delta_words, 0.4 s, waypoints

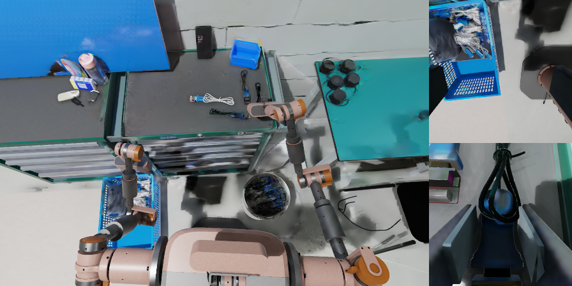R 204 959 576, -4 80 60, 100 -1 8, 30. L -368 1163 316, 0 100 -6, 100 -1 -4, 78. Camera 1863, 0 93 38, 100 0 0

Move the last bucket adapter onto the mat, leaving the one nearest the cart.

R left 1 down 2 tipaway 0 close 30 L right 0 close 3
